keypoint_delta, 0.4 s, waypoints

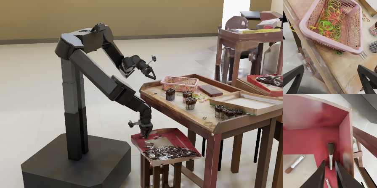R 25 907 1746, 0 100 0, -25 0 97, 19. L 85 630 2046, 72 63 -30, -5 -37 -93, 99. Camera 695, 0 34 94, 100 0 0

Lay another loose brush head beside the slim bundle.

R500505498498499507500499495 L500500500500502504500498496
